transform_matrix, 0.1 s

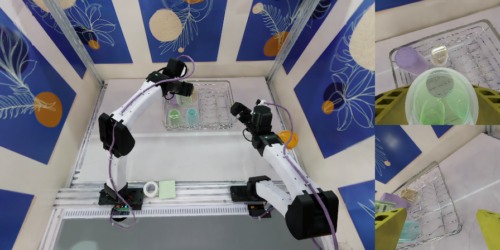R 345 -277 201, 90 4 -43, -22 -82 -53, 93. L 469 12 231, 59 -28 -75, -37 -93 5, 68. Camera -118 -7 854, 51 0 -86, -2 -100 -1
right matrix: 0.378 -0.218 0.899 0.345 -0.573 -0.819 0.042 -0.277 0.727 -0.531 -0.435 0.201; gripper: 0.093
left matrix: 0.714 -0.372 0.593 0.469 -0.248 -0.927 -0.282 0.012 0.654 0.054 -0.754 0.231; gripper: 0.068

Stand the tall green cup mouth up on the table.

right matrix: 0.412 -0.145 0.899 0.336 -0.663 -0.725 0.187 -0.241 0.625 -0.673 -0.395 0.229
left matrix: 0.691 -0.308 0.654 0.443 -0.038 -0.919 -0.392 0.033 0.722 0.246 -0.647 0.288; gripper: 0.027
